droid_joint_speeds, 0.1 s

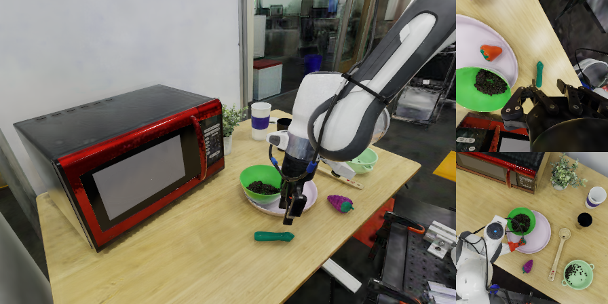R joints 14 5 4 -151 29 161 -44, 424 141 98, 4 19 -98, -54 83 14, 59. Camera 280 590 561, 49 -69 -52, -82 -57 -2

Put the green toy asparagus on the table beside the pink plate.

[0.00, 0.00, 0.00, 0.01, -0.01, -0.01, 0.01, 0.31]
